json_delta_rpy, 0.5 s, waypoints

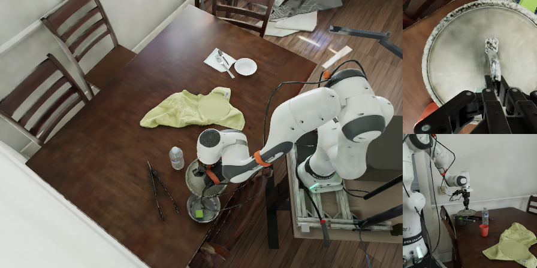R 509 77 203, 0 1 -100, 85 52 1, 12. Camera 502 484 1363, 3 -46 -89, -100 -7 0

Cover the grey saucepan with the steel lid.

{"arm": {"position": {"x": 9.0, "y": 111.7, "z": -56.7}, "rotation": {"roll": -0.6, "pitch": 0.0, "yaw": -1.3}, "grip": 0.00}}
